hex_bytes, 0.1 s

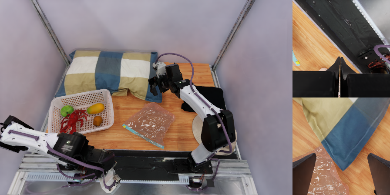R 83 733 547, -47 64 61, 80 1 61, 90. L -141 718 127, 38 92 -10, -68 20 -71, 0. Camera 919, 2 84 54, 100 -2 0

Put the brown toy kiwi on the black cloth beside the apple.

83C75F82885B7EC7AA05E800800800800800800FFF
